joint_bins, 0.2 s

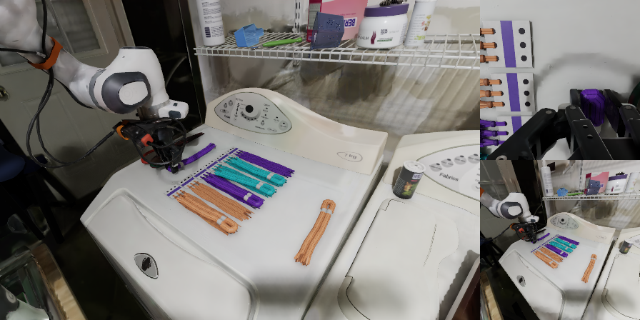R joints 42 6 -30 -139 3 144 9, 481 96 21, -1 0 -100, 0 100 0, 30. Camera 194 -488 446, 59 58 -57, 66 -75 -8

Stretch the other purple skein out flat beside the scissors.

127 124 128 128 126 124 129 121
